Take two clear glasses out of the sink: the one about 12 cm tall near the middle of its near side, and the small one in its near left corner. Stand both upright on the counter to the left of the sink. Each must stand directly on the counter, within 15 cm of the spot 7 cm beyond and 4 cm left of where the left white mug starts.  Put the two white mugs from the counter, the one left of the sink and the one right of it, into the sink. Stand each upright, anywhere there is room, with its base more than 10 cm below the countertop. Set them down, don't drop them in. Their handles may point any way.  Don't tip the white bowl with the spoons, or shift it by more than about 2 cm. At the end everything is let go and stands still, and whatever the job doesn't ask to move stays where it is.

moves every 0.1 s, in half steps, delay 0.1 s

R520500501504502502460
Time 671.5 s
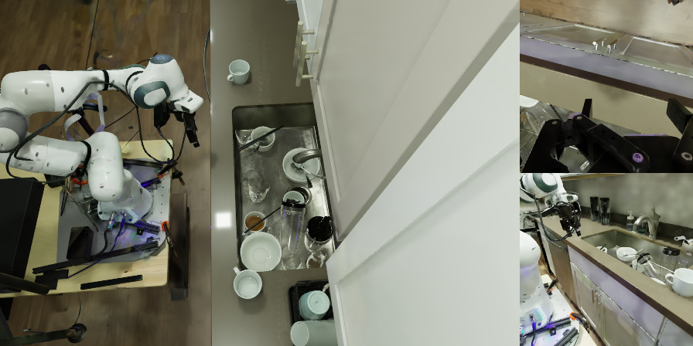C563 R442776430519595475479528594088e329684389

R539500501507504503460
R580498501517510511460
R615496502525516517461
R651494504535522524471
R674498508542524532482
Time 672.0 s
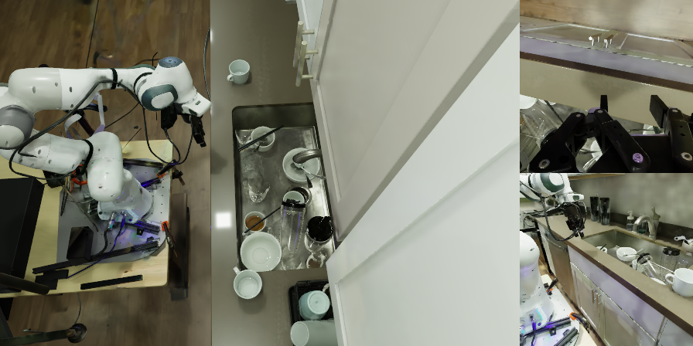C563 R451776429515597481484521596050e337680391

R679502511537520529492
R678504513529514523500
R656506518517508515500
R632504522511502510500
R601498520506500505500
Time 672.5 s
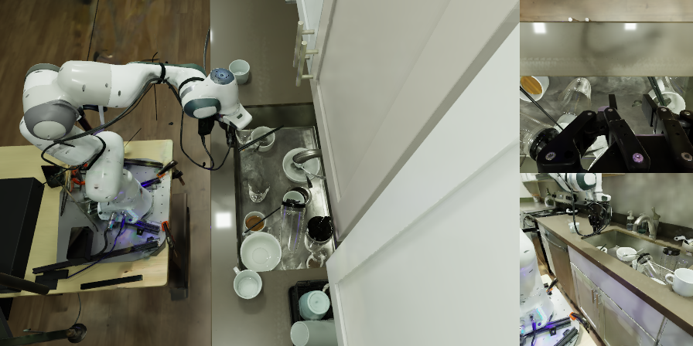C563 R478776428502600498494502600036e367672395

R579494511
R559492502
R546490496
R532492493
R520492492
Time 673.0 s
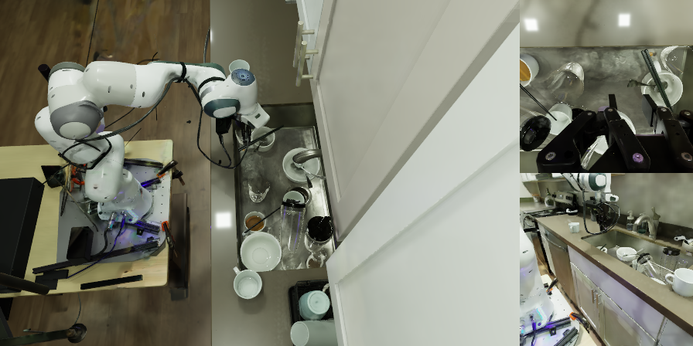C563 R490776431501600501495499600036e381673396

R511492492
R507492490
R505492489
R505494489
R504494491
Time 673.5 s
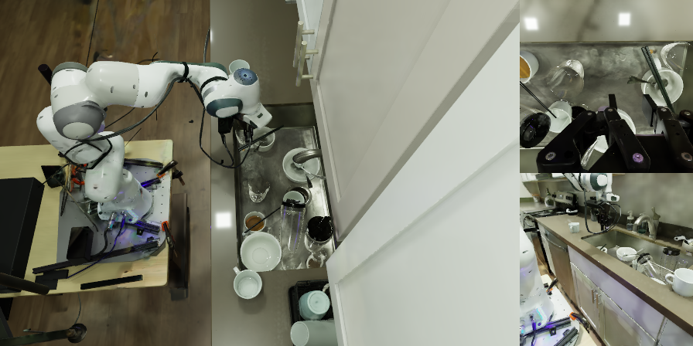C563 R492776431501600501495499600036e382673396

R503498495
hold
hold
hold
hold
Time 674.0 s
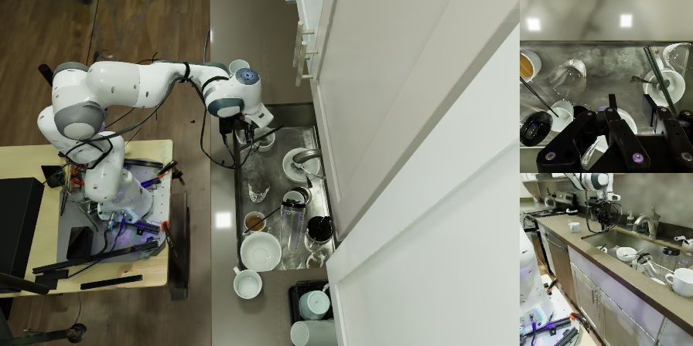C563 R492775430500600500494500600036e383673396

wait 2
R503512484502500501500
R508524466504500502500
R515552432511500505500
R520576408519500507500
R526600386527502509500
R531614373531504509500
R532616373528504507500
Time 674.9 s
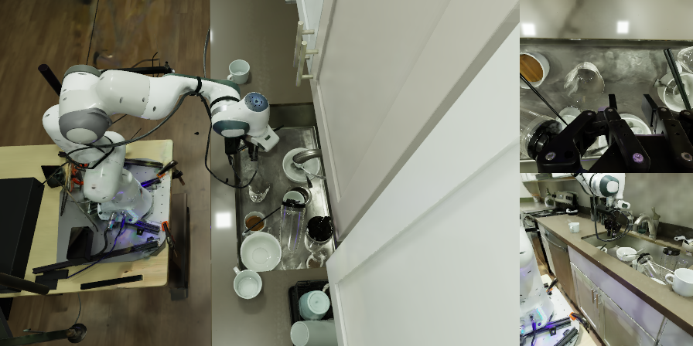C563 R495785415494600507493492599036e389674393

R534614379524504505500
R533598405515502501500
R534582425510502498500
R532564458506502496500
R527554482504502495500
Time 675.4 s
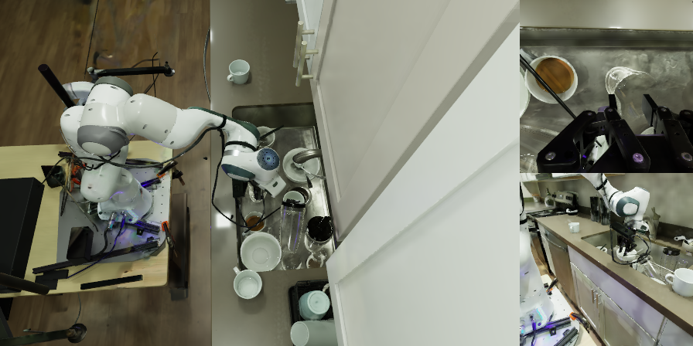C563 R499804391489598518494481598036e403678388

R521542499503502495500
R516536508503502495500
R514522509503504495500
R513512511503504495500
R513504511503504495500
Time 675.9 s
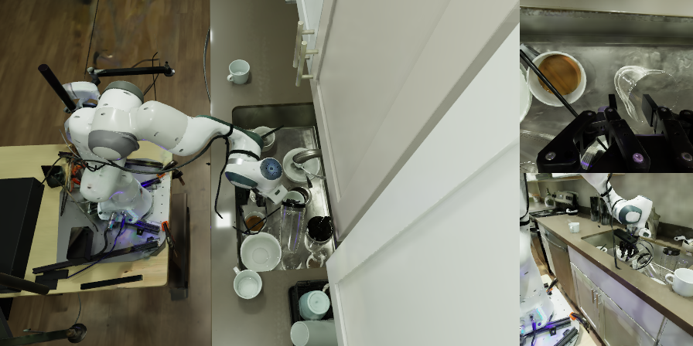C563 R500811389488598518494481598036e408681387

R513502511503504495500
R510502511503504495500
R508502511503502495500
R503502508
R499502506
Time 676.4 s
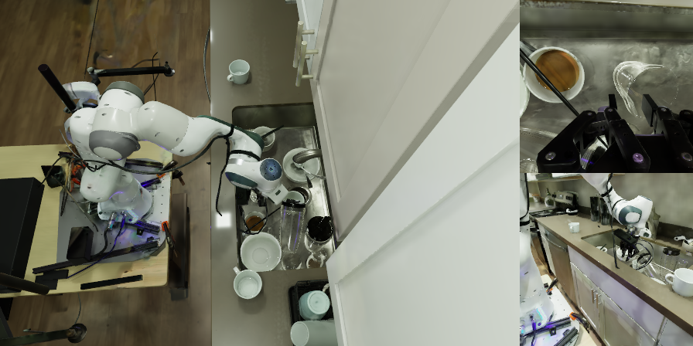C563 R502811390491598519495480598036e409681387

R496502505
R495502502
R494502499
R494500499
R496500498
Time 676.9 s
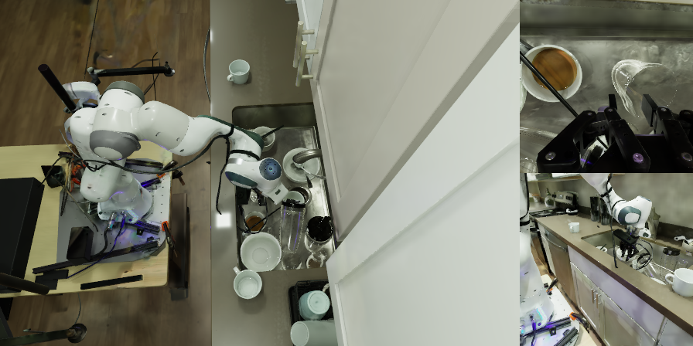C563 R502812390491598520495480598036e409681387

hold
R498496499
R498496499
R498496499
R498496499
R498496499
R498496499
R498496499
R498514504
R496534509
R497548512
R498558517
R503558517
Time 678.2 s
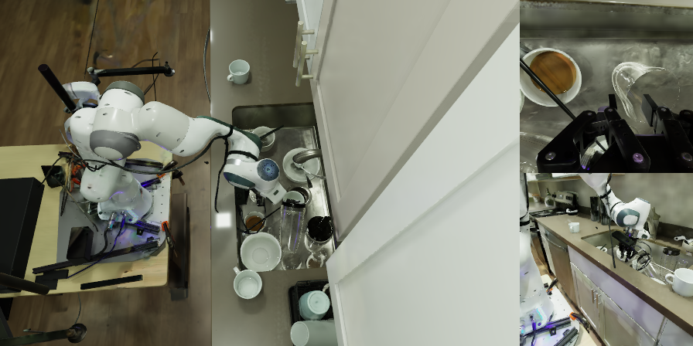C563 R501815391492598519495480598036e409682387

R506556514
R507548512
R508540511
R509534509
R509530509
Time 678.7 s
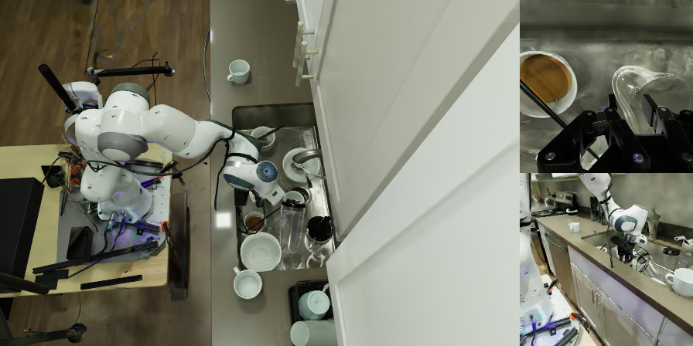C563 R500821393492598519495480598036e413683387

R507524508
R507522508
R507520508
R508518506
R506518505501500503464
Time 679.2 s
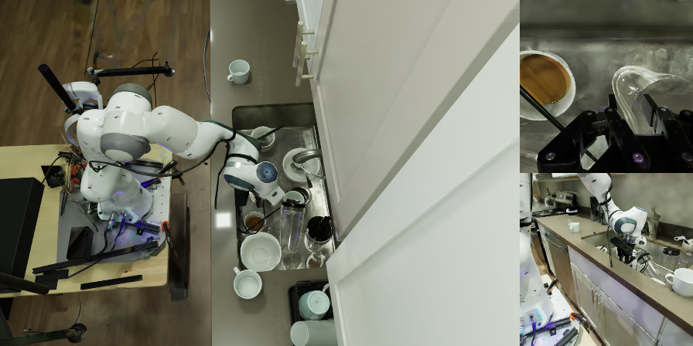C563 R500823393492598519495480598036e414684387

R506516505501500503464
R506516505501500503467
R508516506501500503477
R509514504500500500487
R507512503500500500492
